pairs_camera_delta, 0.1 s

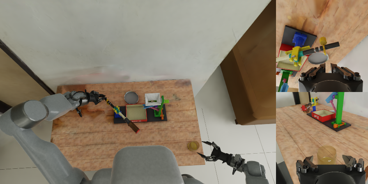R 406 361 1149, -73 -19 66, 53 -76 38, 82. L -225 34 1205, 50 -2 87, -53 -80 29, 16. Camera 1272, 0 -44 -90

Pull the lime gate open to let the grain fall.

R: position x=-2 y=-10 z=-13 rotation rx=+0.0 ry=-0.6 rz=-0.2 grip=+1 | L: position x=-2 y=-1 z=+2 rotation rx=-0.2 ry=-0.1 rz=+2.3
